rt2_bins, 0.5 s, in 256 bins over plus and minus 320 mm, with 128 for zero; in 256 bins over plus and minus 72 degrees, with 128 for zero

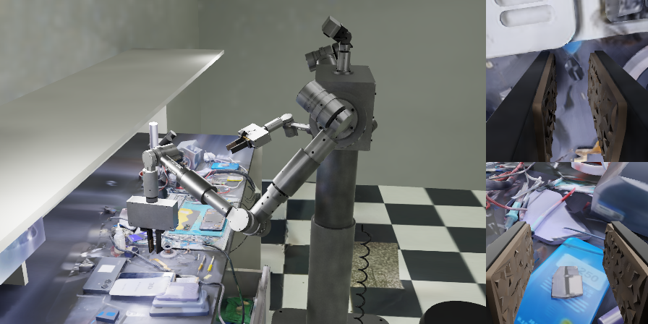R 393 -444 88, 77 53 -35, 57 -82 1, 36. L 513 327 12, 0 0 -100, -99 11 0, 15. Camera 36 1767 843, 13 -93 -34, -99 -14 0

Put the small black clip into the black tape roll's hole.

0 128 128 128 128 128 128 139 127 128 128 128 128 128 232
